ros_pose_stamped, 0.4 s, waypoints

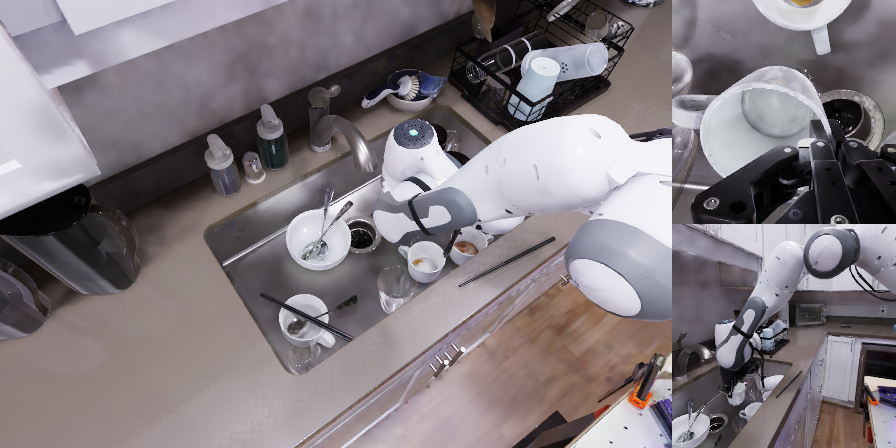R 694 2 -56, 11 -10 -99, -5 99 -10, 6. Camera 288 442 841, 44 -30 -85, -56 -83 0
pose: {position: {x: 0.6941, y: 0.0018, z: -0.0556}, orientation: {x: -0.028, y: 0.997, z: -0.051, w: 0.055}}
gripper: {position: 0.0056}

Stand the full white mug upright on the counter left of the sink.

pose: {position: {x: 0.6759, y: -0.0030, z: -0.0412}, orientation: {x: -0.033, y: 0.997, z: -0.059, w: 0.046}}
gripper: {position: 0.0000}
